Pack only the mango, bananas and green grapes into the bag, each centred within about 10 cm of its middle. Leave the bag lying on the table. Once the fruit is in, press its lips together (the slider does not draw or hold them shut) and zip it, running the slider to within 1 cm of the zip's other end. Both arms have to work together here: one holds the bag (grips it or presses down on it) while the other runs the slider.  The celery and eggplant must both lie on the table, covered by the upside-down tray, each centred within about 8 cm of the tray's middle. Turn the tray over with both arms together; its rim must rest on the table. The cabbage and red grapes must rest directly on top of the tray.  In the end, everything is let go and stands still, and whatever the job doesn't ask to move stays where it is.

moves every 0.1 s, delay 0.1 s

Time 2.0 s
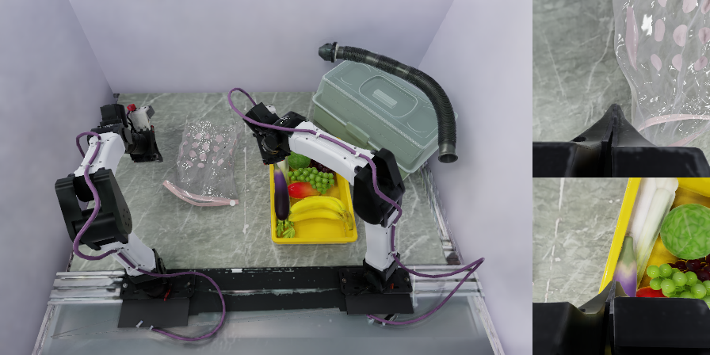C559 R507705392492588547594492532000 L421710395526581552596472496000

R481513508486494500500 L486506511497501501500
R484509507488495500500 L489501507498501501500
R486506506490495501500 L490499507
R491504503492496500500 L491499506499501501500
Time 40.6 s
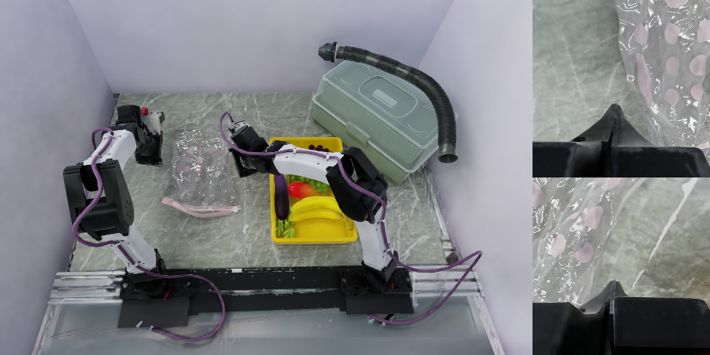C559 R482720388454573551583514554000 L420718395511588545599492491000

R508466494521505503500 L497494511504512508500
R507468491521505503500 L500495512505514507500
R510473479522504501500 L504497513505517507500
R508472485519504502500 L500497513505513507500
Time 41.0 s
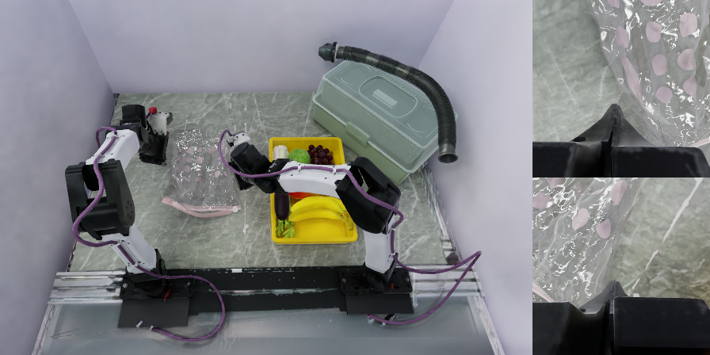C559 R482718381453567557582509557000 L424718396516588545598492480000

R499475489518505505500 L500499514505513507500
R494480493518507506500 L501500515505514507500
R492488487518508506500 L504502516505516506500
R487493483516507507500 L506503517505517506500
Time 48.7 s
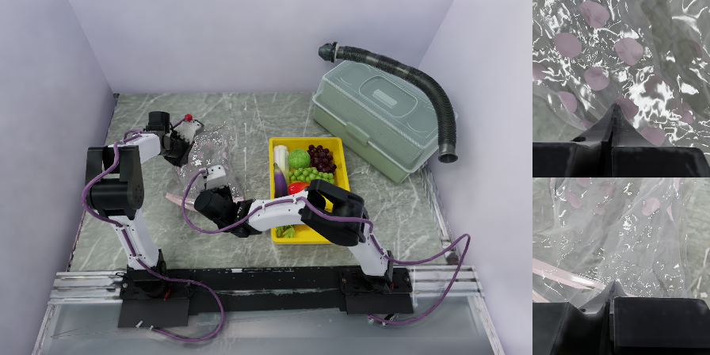C559 R465720371464542583592500540000 L436731406531583547580503441000

L502508487494501499500
L502508487494501499500
R500497491 L503501488494501499500
R500493483 L504493488494501499500
R502494473504502501500 L506487488494501500500
R503498464508504502500 L507480489494502500500
R507505460512506502500 L513480486495508501500
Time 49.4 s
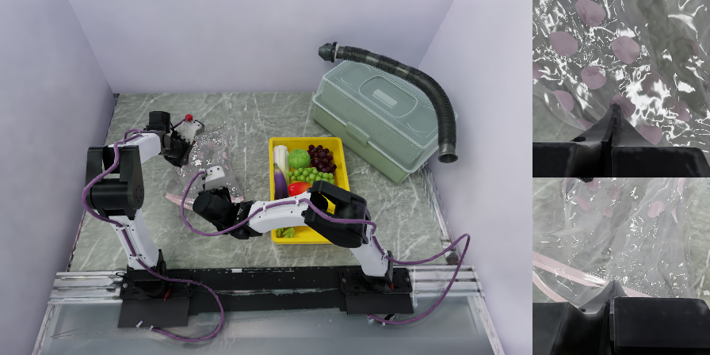C559 R463716366461538584591501541000 L438731404532585543580501440000

R509510462514509503500 L517480486497513502500
R510512474513510504500 L522479487500518502500
R510515483511510504500 L525478487501522503500
R511526492507508501500 L527477487502524502500
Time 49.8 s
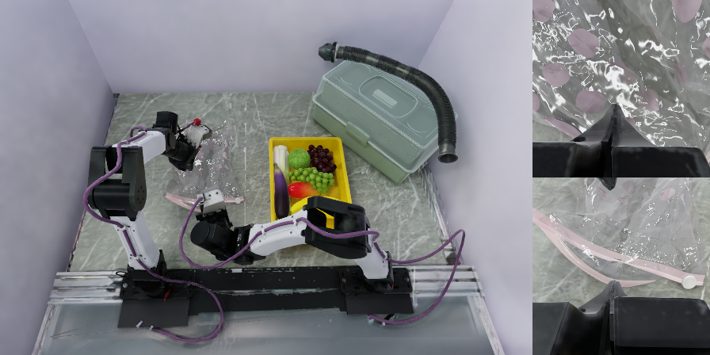C559 R462714354461526588592503539000 L444731398534588532573497431000

R513538497505507497500 L528476488503525502500
R512543497503505495500 L523478493504522500500
R511543496502504495500 L520479497505518499500
R510540495501503495500 L515483503506512498500
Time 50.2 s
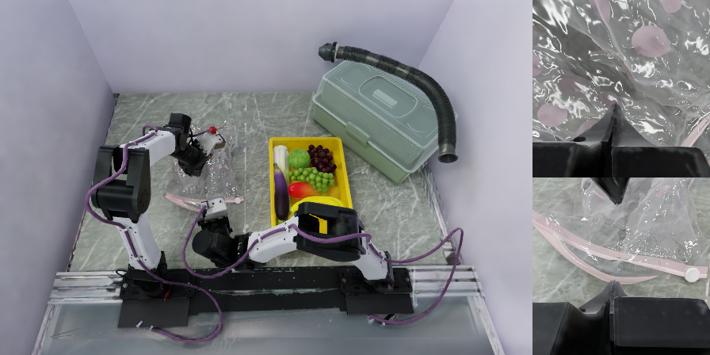C559 R463718354464523591593504536000 L450731393536590523559497420000

R509537496501502495500 L513487506506508498500
R510531497501502495500 L511491506506506497500
R510528497501502495500 L510495507505505497500
R511526497500502494500 L507499507505504497500
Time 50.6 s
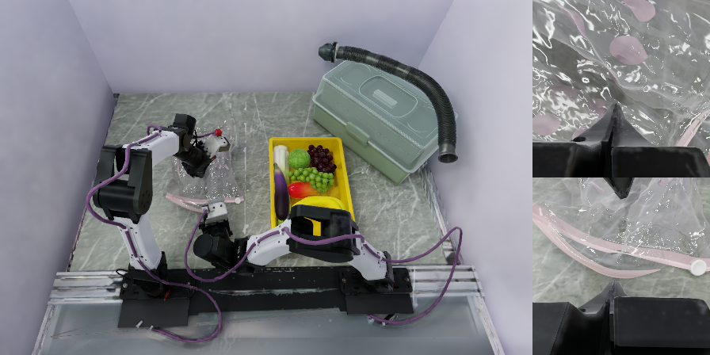C559 R463722354464522591593505536000 L452731392537590521555497416000

R510525497500502494500 L506503507505504497500
R511526497500502493500 L506505507505504497500
R511525497500502493500 L506508507505504497500
R510524497500502493500 L506509507504504497500
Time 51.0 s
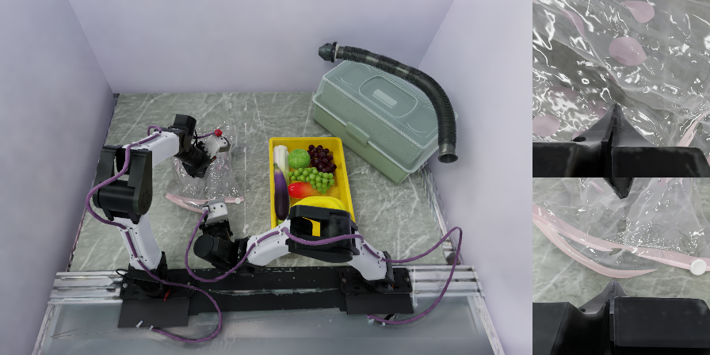C559 R464724354465522591594504535000 L453731392537590522555498416000

R508517497500501495500 L506512507504504497500
R505508498 L506515507504504497500
R503501500 L506516507504504497500
R501498501 L506516507503504498500
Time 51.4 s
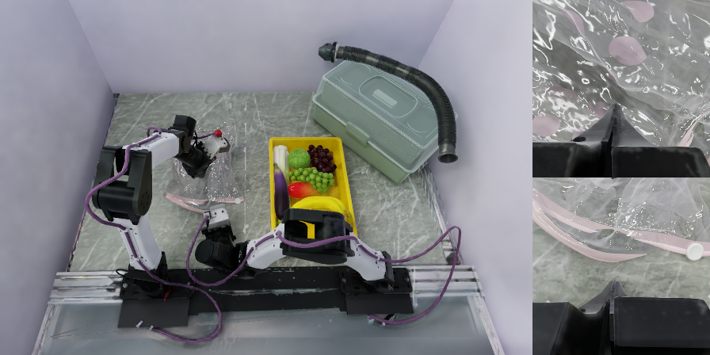C559 R466729353467523591594499534000 L453732392537590523555499416000

R500498501 L506516507503504498500
R500498501 L506516507503504498500
R499498500 L506516507503504498500
R499498501 L506516507502504498500
R499498501 L506516507502504498500
R499498501 L506516507502504498500
R499498500 L506516507502504498500
R499498500 L506515507502504498500
R499498501 L506516507502504498500
R499497500 L506516507502504498500
R499498500 L506516507502504498500
R499498500 L506515507502504498500
R499498501 L506515507502504498500
R499498500 L506516507502504498500
R499498500 L506516507502504498500
R499498500 L506516507502504498500
R499498500 L506515507502504498500
R499498500 L506516507502504498500
R499498500 L506516507502504498500
R499498500 L506516507502504498500
R499498500 L506515507502504498500
R499498500 L506516507502504498500
R499498500 L506516507502504498500
R499498500 L506516507502504498500
R498498503505500502500 L506515507502504498500
R496498506509500503500 L506516507502504498500
R496499508511501504500 L506516507502504498500
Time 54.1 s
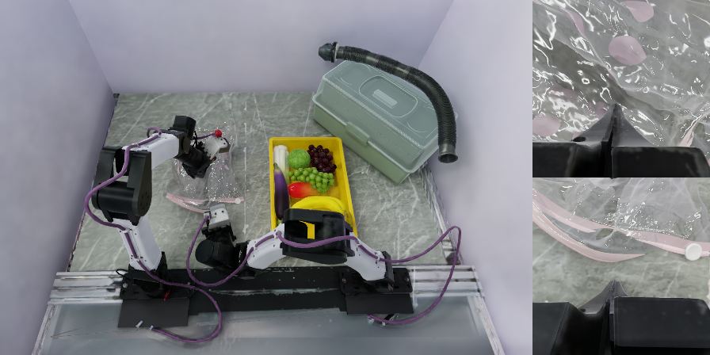C559 R465727353466521592594501535000 L453732392537590524555499416000

R500507509510501502500 L506516507502504498500
R504515509508501499500 L506515507502504498500
R505515510506501498500 L506515507502504498500
R504514510505501499500 L506515507502504498500
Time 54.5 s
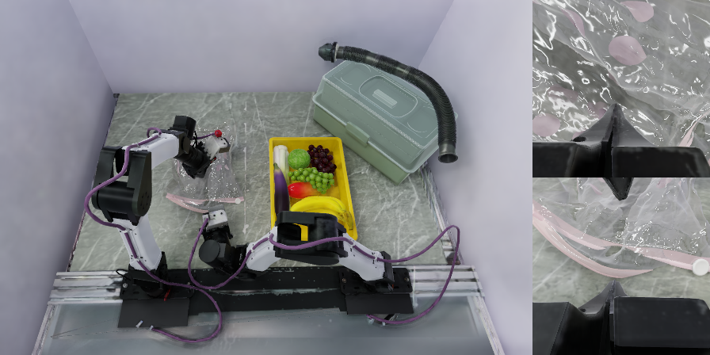C559 R463726355465512593594502535000 L453732392537590524555499416000

R504515512504501498500 L506516507502504498500
R505515513503501498500 L506516507502504498500
R504514513502501498500 L506515507502504498500
R502512512 L506515507502504498500
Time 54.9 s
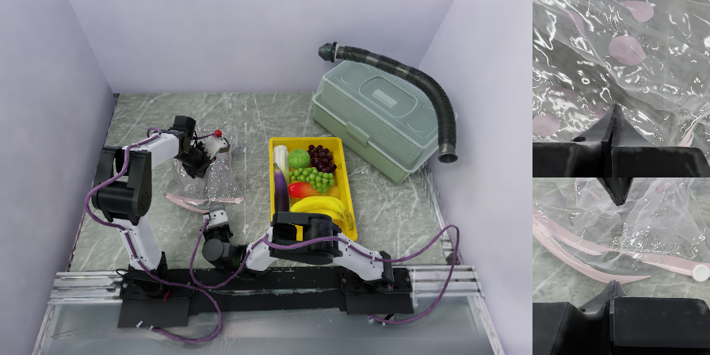C559 R463727357466509594594501534000 L453732392537590524555499416000

R501512510 L506516507502504498500
R500514510 L506516507502504498500
R498514510 L506516507502504498500
R497514510500498497500 L506515507502504498500
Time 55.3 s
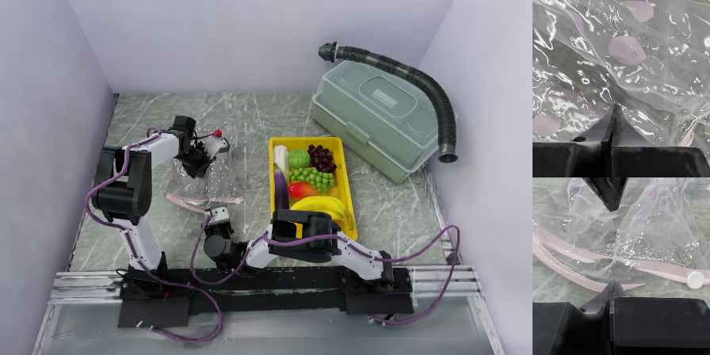C559 R464726359467508594595501533000 L453732392537590524555499416000

R495512511500498498500 L506516507502504498500
R494511511 L506516507502504498500
R493511510500497499500 L506516507502504498500
R494512510500497498500 L506516507502504498500
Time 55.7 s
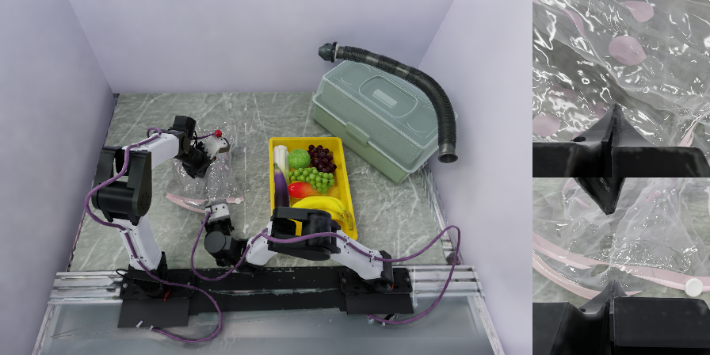C559 R464727362468509594595501532000 L453732392538590524555499416000

R494513510500497498500 L506515507502504498500
R494512508500497498500 L506516507502504498500
R494511505 L506516507502504498500
R495511503 L506516507502504498500
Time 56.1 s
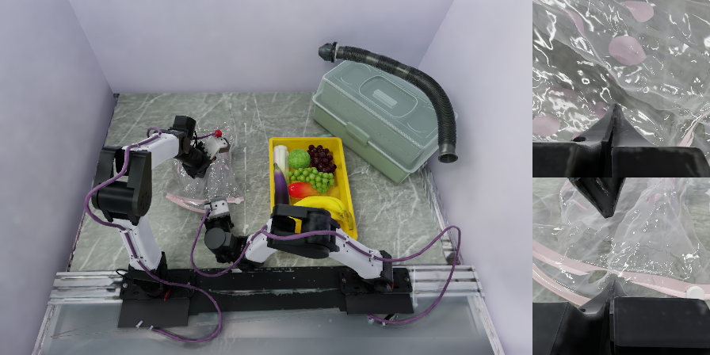C559 R463727364468509594595501532000 L453732392538590524555499416000

R495511502 L506516507502504498500
R495511502 L506516507502504498500
R496511502 L506516507502504498500
R496510502 L506515507502504498500
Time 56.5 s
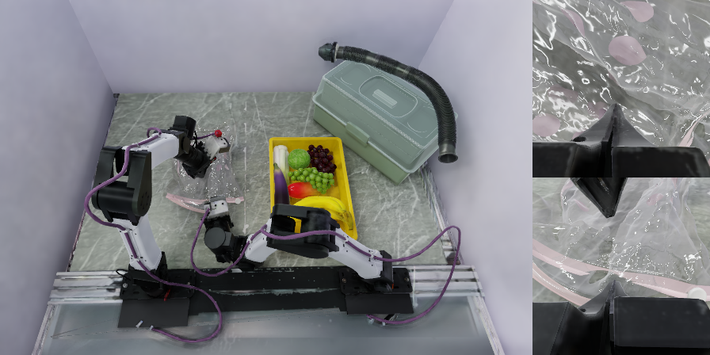C559 R463728364467509594594500533000 L453732392538590524555499416000

R498506502 L506516507502504498500
R499504501 L506516507502504498500
R500504500 L506516507502504498500
R501503499 L506516507502504498500
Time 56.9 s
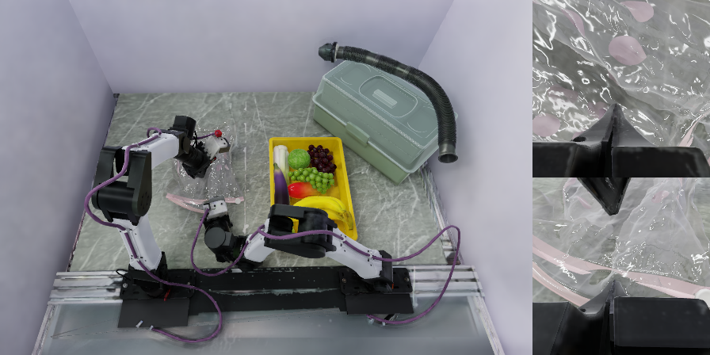C559 R462729365466509594594500534000 L453732392538590524555499416000

R501503499 L506516507502504498500
R502503500 L506516507502504498500
R501503499 L506516507502504498500
R501503499 L506516507502504498500
R502503499 L506516507502504498500
R501503500 L506516507502504498500
R501503499 L506516507502504498500
R501503499 L506516507502504498500
R501503499 L506516507502504498500
R501503500 L506515507502504498500
R501503499 L506515507502504498500
R501503499 L506516507502504498500
R501503500 L506516507502504498500
R501503500 L506516507502504498500
R502503495 L506516507502504498500
R503503491 L506515507502504498500
R504503488 L506515507502504498500
R505503486 L506515507502504498500
R505503486 L506516507502504498500
R505503484 L506515507502504498500
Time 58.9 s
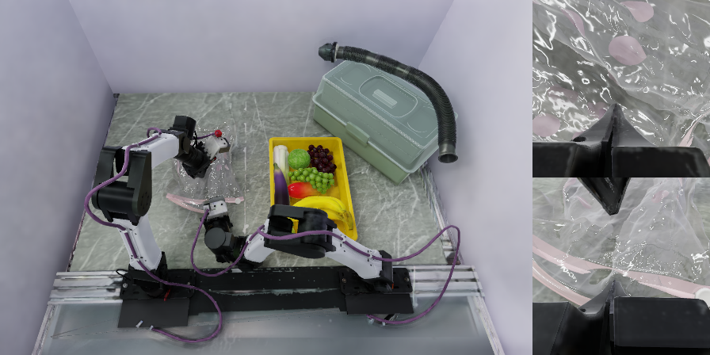C559 R462729364466508594594500534000 L453732392538590524555499416000

R506503483 L506516507502504498500
R506503484 L506516507502504498500
R506505484 L506516507502504498500
R506507485 L506515507502504498500
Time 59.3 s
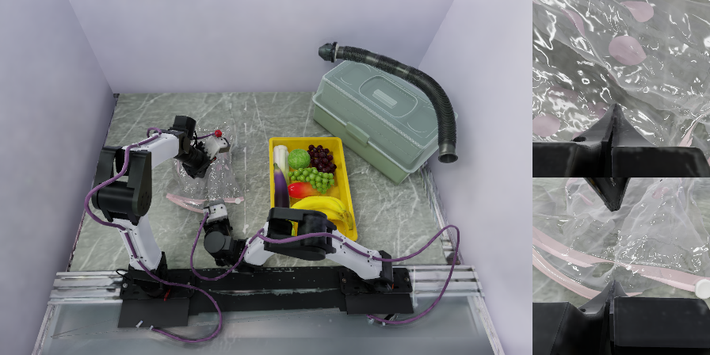C559 R462729362467508594594501533000 L453732392538590524555499416000

R506507487 L506515507502504498500
R506507488 L506515507502504498500
R506507489 L506515507502504498500
R506507489 L506515507502504498500
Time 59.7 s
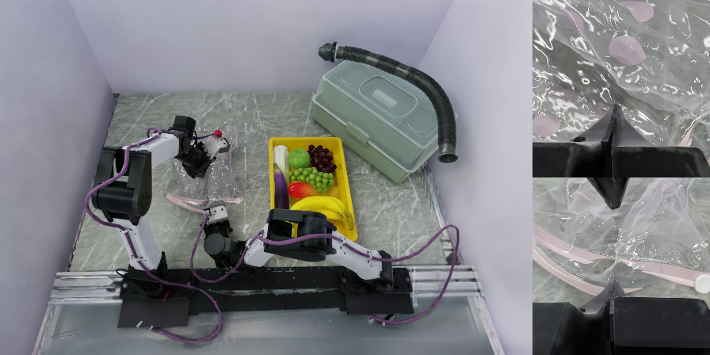C559 R462729361467508594594501533000 L453732392538590524555499416000

R506507490 L506515507502504498500
R505507490 L506515507502504498500
R505506490 L506515507502504498500
R504506492499499497500 L506515507502504498500
R504506493499499497500 L506515507502504498500
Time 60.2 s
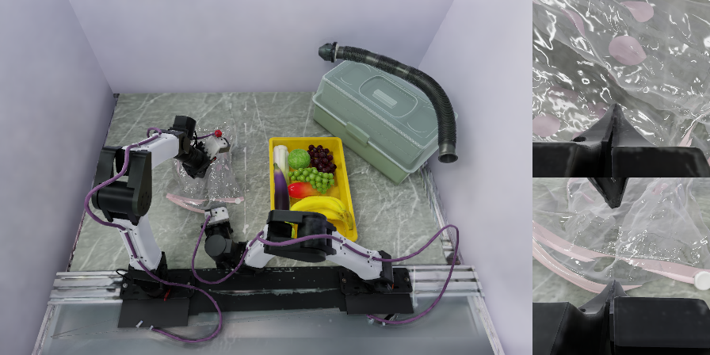C559 R463729361467508594594502533000 L453732392538590524555499416000

R504506493499499496500 L506515507502504498500
R505506489499499496500 L506515507502504498500
R506506485499499496500 L506515507502504498500
R506505481499499496500 L506515507502504498500
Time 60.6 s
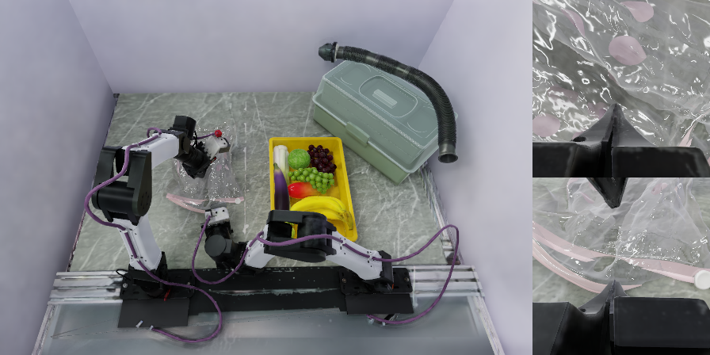C559 R463729360467507594594503533000 L453732392538590524555499416000

R507505478500499496500 L506515507502504498500
R506505479500499496500 L506515507502504498500
R505501483 L506515507502504498500
R505501486 L506515507502504498500
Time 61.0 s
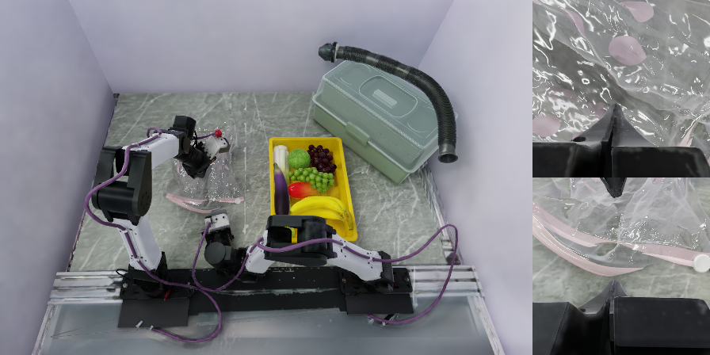C559 R464730355467508594594501533000 L453732392538590524555499416000

R506501487 L506515507502504498500
R506501487 L506515507502504498500
R506500487 L506515507502504498500
R505500489 L506515507502504498500
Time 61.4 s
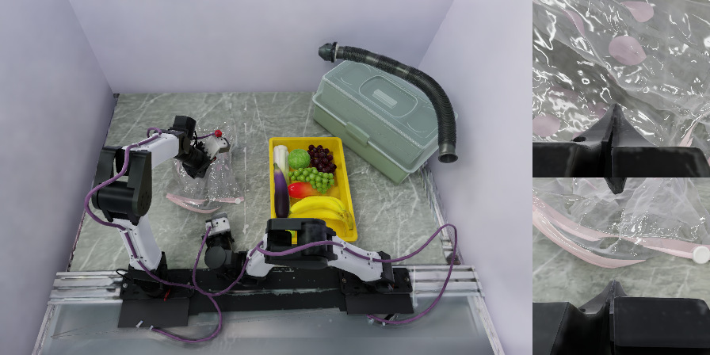C559 R464730353467508594594502533000 L453732392538590524555499416000

R504500491 L506516507502504498500
R504500494 L506515507502504498500
R504500494 L506515507502504498500
R504500495499499497500 L506516507502504498500
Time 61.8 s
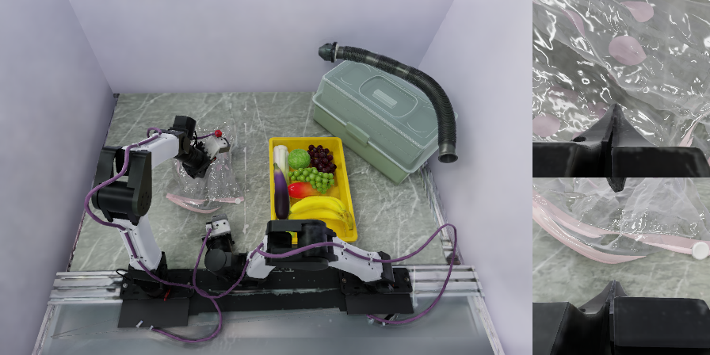C559 R464730352467507594594502533000 L453732392538590524555499416000

R504500495499499497500 L506515507502504498500
R504500495499499497500 L506515507502504498500
R504500495500499497500 L506515507502504498500
R504500495500499497500 L506515507502504498500
R504500495500499497500 L506515507502504498500
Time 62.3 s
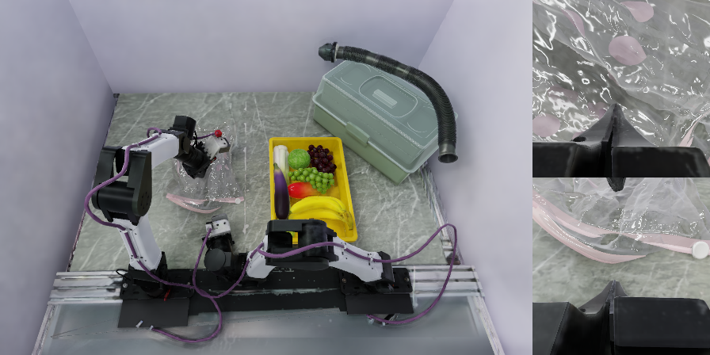C559 R464730352467508594594503533000 L453732392538590524555499416000

R503500497500499497500 L506515507502504498500
R503501500500499497500 L506515507502504498500
R502501503500499497500 L506515507502504498500
R502501506500499496500 L506515507502504498500
R502501509500499497500 L506515507502504498500
R502501511500499496500 L506515507502504498500
R500500512500499497500 L506515507502504498500
R500501515500499497500 L506515507502504498500
R500500517500499497500 L506516507502503498500
R500501519500500497500 L506515507502504498500
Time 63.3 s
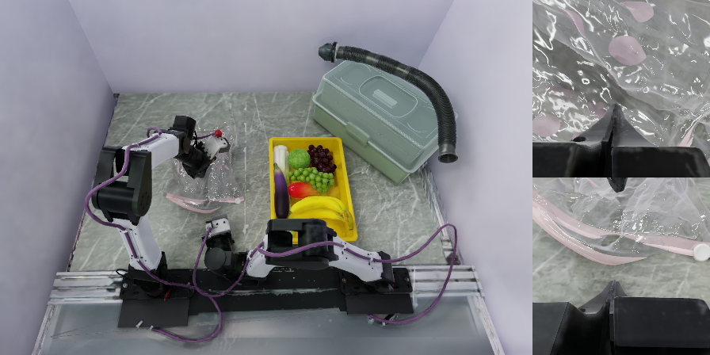C559 R464730353466508594594502534000 L453732392538590524555499416000

R500501519500500497500 L506515507502504498500
R500500519 L506515507502504498500
R499501518500500497500 L506515507502504498500
R499501518500501497500 L506515507502504498500
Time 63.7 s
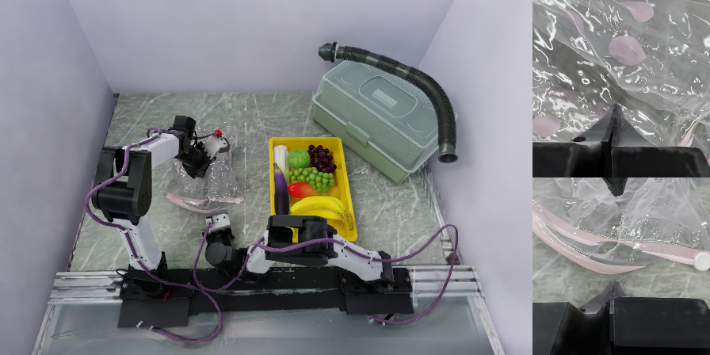C559 R464730356466509594594502534000 L453732392538590524555499416000

R499500518 L506516507502504498500
R498501518 L505516507502504498500
R499501515 L506515507502504498500
R499501512 L506516507502504498500
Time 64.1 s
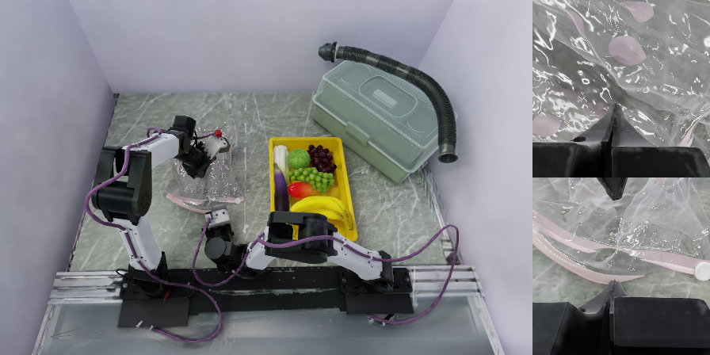C559 R463730359466509594594502534000 L453732392538590524555499416000

R500501511 L506516507502504498500
R500501511 L505516507502504498500
R500501510 L505516507502504498500
R500501510 L506515507502504498500
R500501510 L505516507502504498500
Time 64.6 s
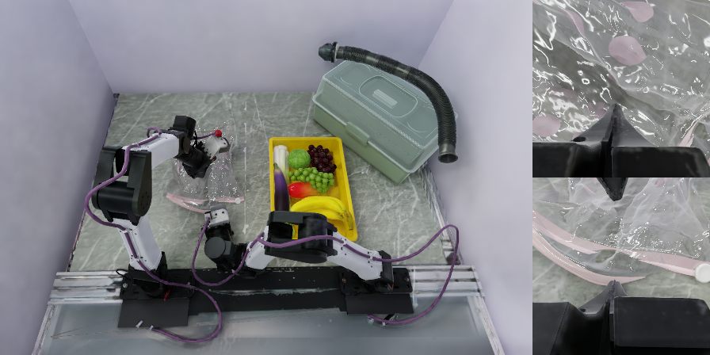C559 R463730359466509594594501534000 L453731392538589524555499416000

R500501510 L505516506502503498500
R501501509 L505516506502503498500
R501501508 L504516505501503499500
R502501507 L504516504501503499500
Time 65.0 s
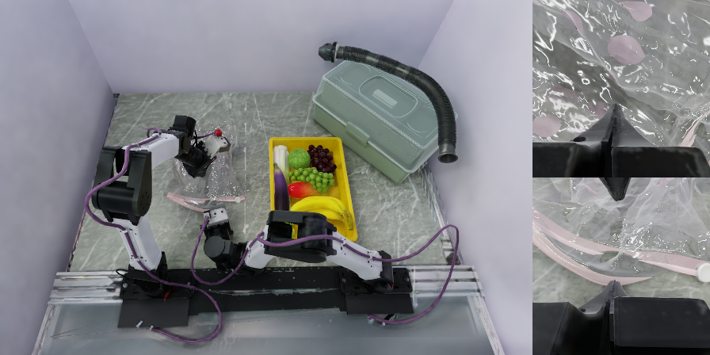C559 R463730360466509594594500534000 L453731393539589525554500416000

R502501507 L504516504501503499500
R502499507501501500500 L504516504501503499500
R502497507502501500500 L503516504501503499500
R502495507503501500500 L503516504501503499500
R502493507504501501500 L503516504501503499500
R502491507504501502500 L503516503500503499500
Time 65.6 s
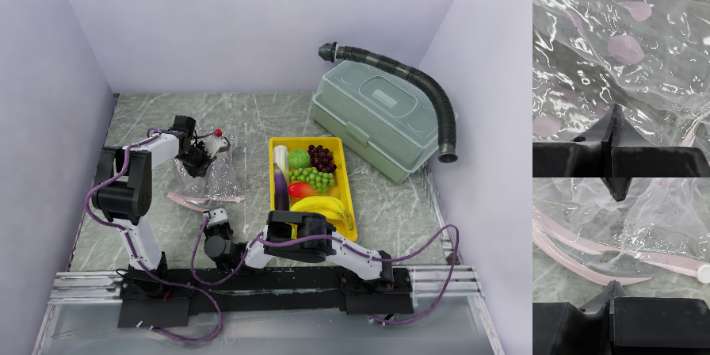C559 R462730360465508593594499535000 L453731393539589525554500416000

R502489507504501503500 L503516503500503499500
R503487507505502503500 L503516503500503500500
R503484507505502504500 L503516502500503500500
R503482507505502505500 L503516502500503500500
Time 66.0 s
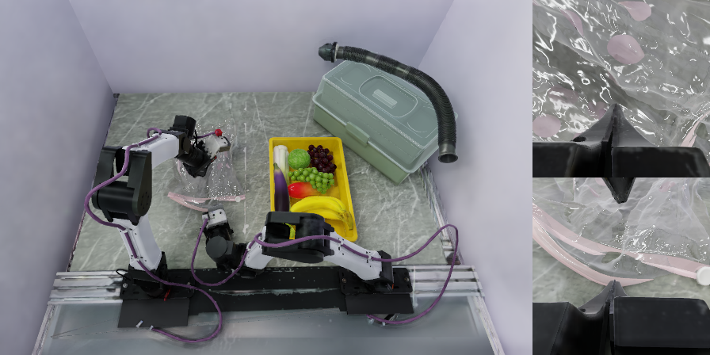C559 R462730360464506593593496536000 L453731394539588526554500416000

R502480507505502506500 L503517502500503500500
R502477507505502507500 L502516502500503500500
R502474508504502509500 L502517501499503500500
R501472508504502510500 L502516501499503500500
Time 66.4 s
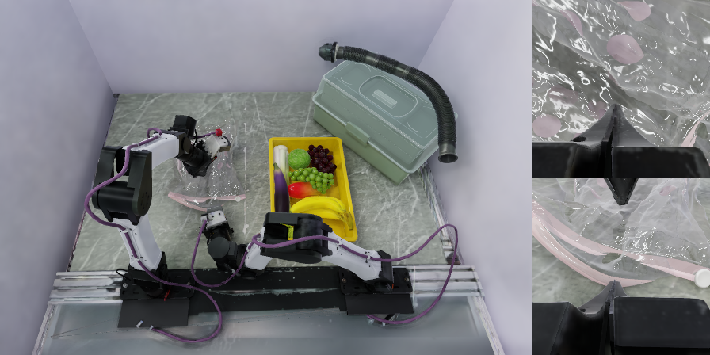C559 R463730360464504593593492536000 L454731394539588526554501416000

R501470508504502511500 L502517500499503500500
R501468508504502511500 L501517500499503500500
R501467508504502512500 L501517500499503500500
R501468508504502512500 L501517499498503500500
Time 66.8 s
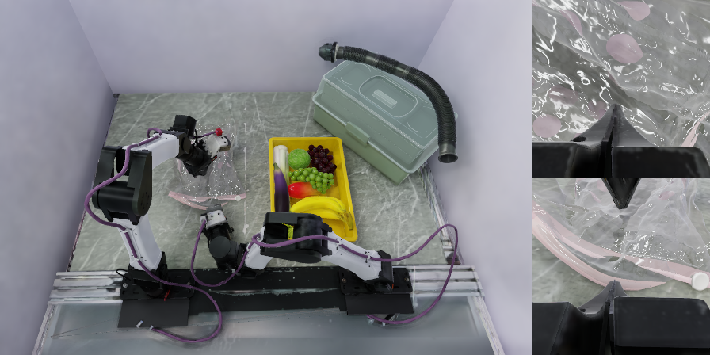C559 R463729361464503593593491536000 L454731395540588527554501416000

R501470507503502512500 L501517498498503501500
R501471507503502512500 L501517498498503501500
R501473507502502511500 L501517498498503501500
R501473506502502511500 L500517498498503501500
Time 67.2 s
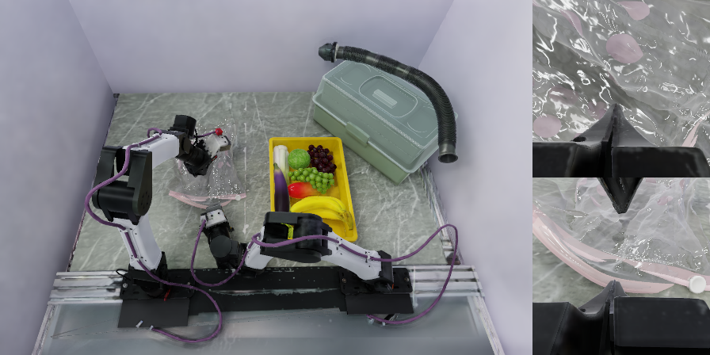C559 R463728361464502593593491536000 L454731395540588527554501416000

R501474506502502511500 L501517497498503501500
R501475506502502511500 L501517497498503501500
R501477505501502510500 L500517496497503501500
R500479503501502508500 L500517495497503501500
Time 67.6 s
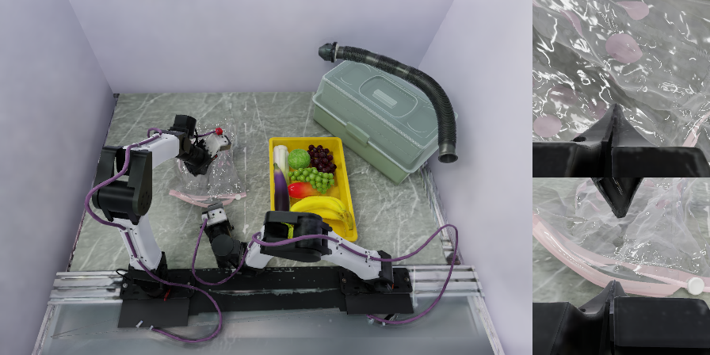C559 R463726362465500594593494535000 L454731396540587528554502416000

R499484501501501506500 L500518494496503501500
R499491499500500503500 L500517494496503501500
R498500495 L500517494496503501500
R497504493 L500517494496503501500
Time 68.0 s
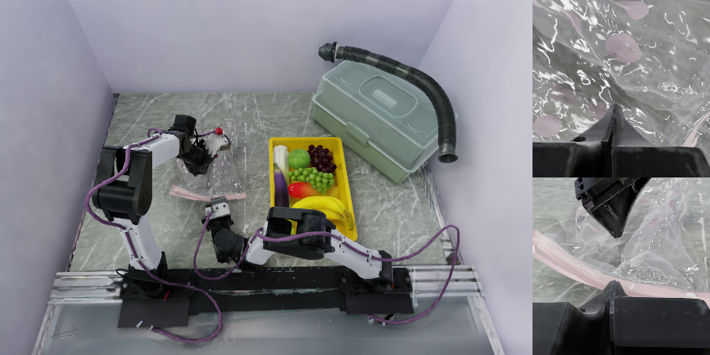C559 R463720365467496594594501533000 L454731396540587528554502416000

R497504493 L500517494496503501500
R498504495 L500517494496503501500
R498504495 L500517494496503501500
R498503495 L500517494496503501500
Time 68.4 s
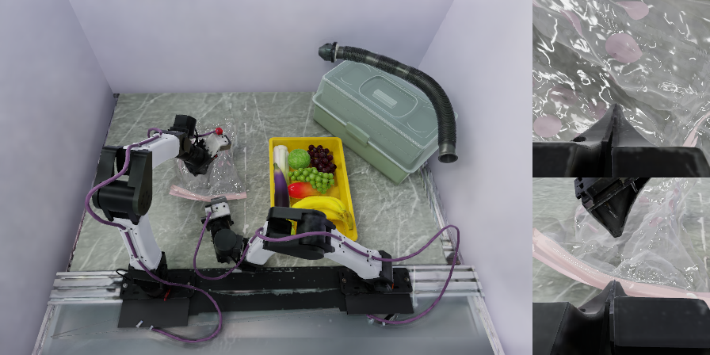C559 R463721365467497594594500533000 L454731396540587528554502416000

R498502495 L500517494496503501500
R499501497 L500517494496503501500
L500517494496503501500
L500517494496503501500
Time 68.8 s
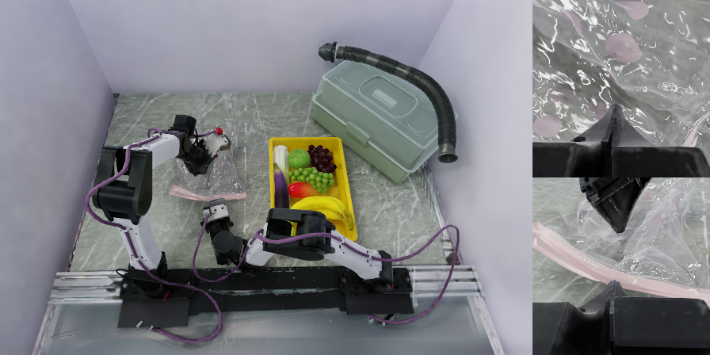C559 R463721363466497594594498534000 L454731396540587528554502416000

L500517494496503501500
R503501497497499500500 L499516494498503497500
R506503493493497498500 L499515495501503494500
R508506492489494496500 L499513496504504488500
R507508493486492496500 L500512497506505484500
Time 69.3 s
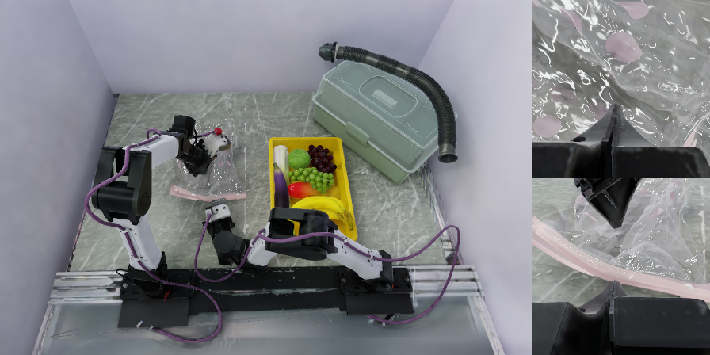C559 R465722363465501594594498535000 L454731396542586530554502416000

R506514496484491495500 L501512498506505484500
R508523500483490493500 L501511498505505487500
R508527505484491492500 L501512498504505493500
R509525511485493493500 L500513499502504497500
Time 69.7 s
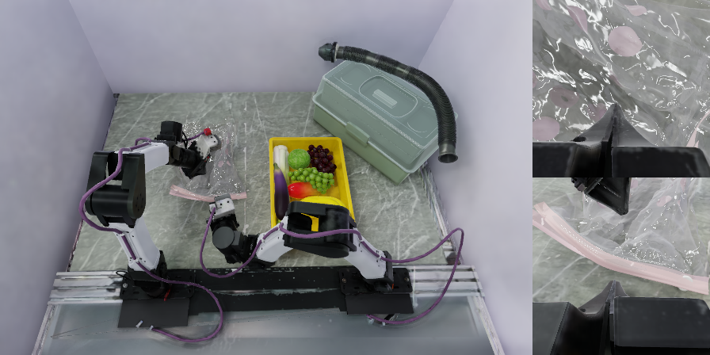C559 R467723360457516589590501544000 L454731396557574535554499416000

R507519514486494496500 L499513499501504500500
R505514514487494498500 L497513498500503502500
R504510515488494499500 L495514498500502503500
R503508515489494500500 L495514498499502503500
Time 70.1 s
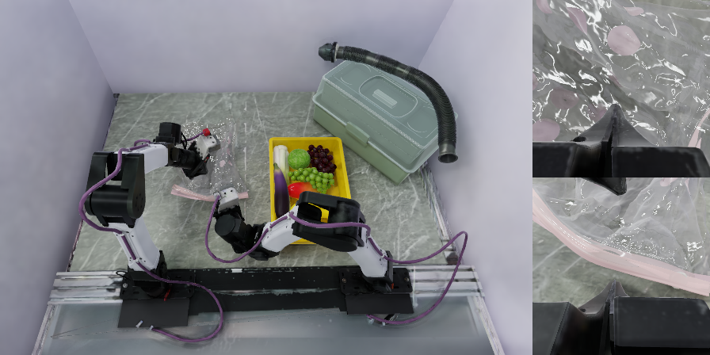C559 R469726365453528584588503548000 L455731396559573535553499415000

R503508515489494500500 L495514498499502503500
R502507514490494501500 L495514498499502503500
R501506514490494502500 L495514498499502503500
R500505514490495503500 L495514498499502503500
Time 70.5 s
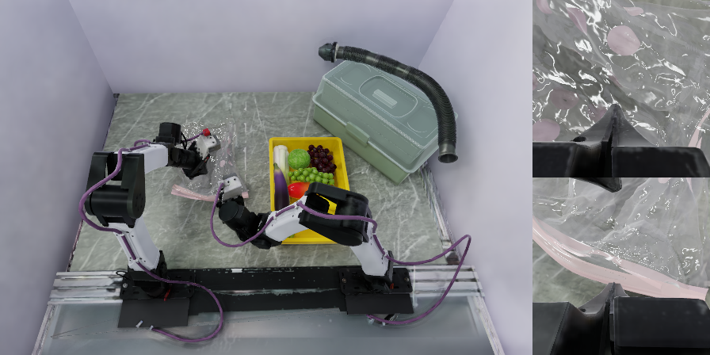C559 R470727369450536579586508551000 L455731396559572536553499415000

R499504514490496504500 L494514498499502503500
R499502515490496505500 L494514498499502503500
R497500516490496506500 L494514498499502503500
R495497517491497507500 L494514498499502503500
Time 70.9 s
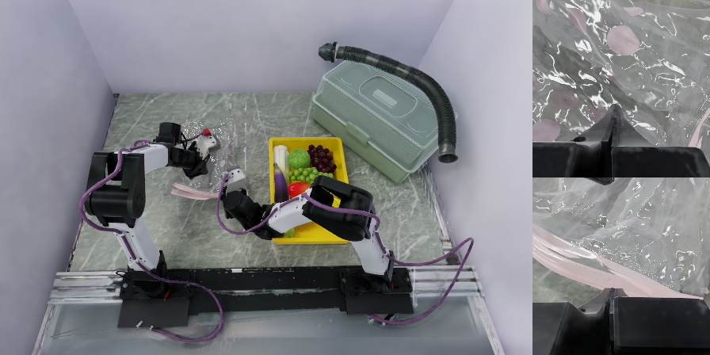C559 R471730372447543573584515553000 L455731396559572535552499415000

R495497518491497507500 L494514498499501503500
R494497517491497506500 L494514498499501503500
R493501514494497505500 L493505498499501503500
R494504511496498503500 L492496498499501503500
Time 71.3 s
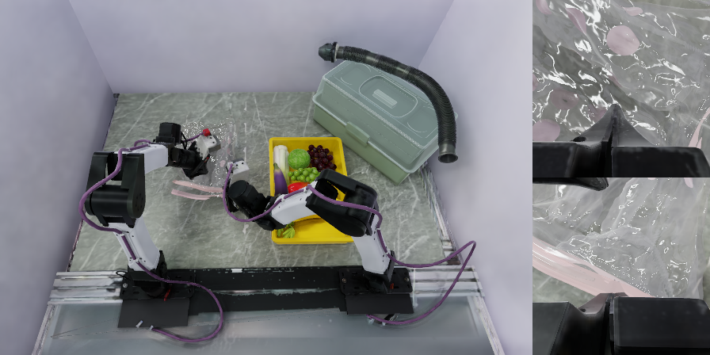C559 R472730376443546568582524553000 L455731396559572535552499415000

R494508507498499502500 L491487499499501503500
R494511507 L490479499499501503500
R494511507 L488470496502503504500
R495511507 L486462497507504504500
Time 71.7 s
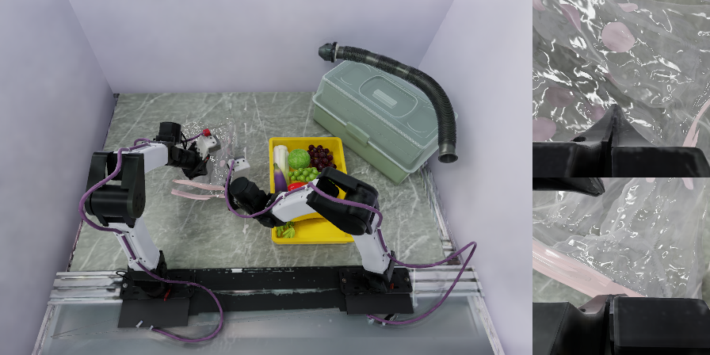C559 R471730376442546567581525553000 L455730394559575531551495414000

R495512507 L481449497515508504500
R495512507 L478440497522510503500
R495512507 L480448498521510503500
R496512507 L482451492521512502500
